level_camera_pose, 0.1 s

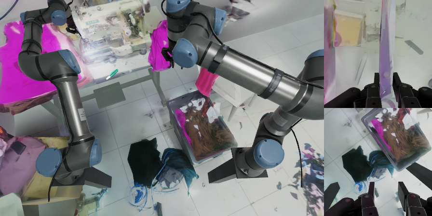R 76 690 553, 8 100 -2, 97 -9 -22, 35. L -559 974 1062, 13 98 13, 79 -18 59, 20. Camera 1049, 1 90 44, 100 -1 0
R519672388508600498597491478035 L360744515513598513579482559020

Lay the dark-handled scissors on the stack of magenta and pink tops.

L360742518513598517579479557000
